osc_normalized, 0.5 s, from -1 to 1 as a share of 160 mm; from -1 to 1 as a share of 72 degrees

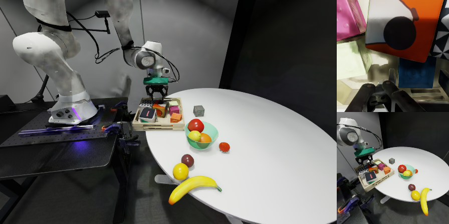R 422 116 71, 1 1 -100, -98 20 -1, 67. Camera 394 -641 478, 11 82 -56, 99 -13 0

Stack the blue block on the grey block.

[0.001, 0.003, -0.095, 0.000, -0.007, -0.007, -0.52]
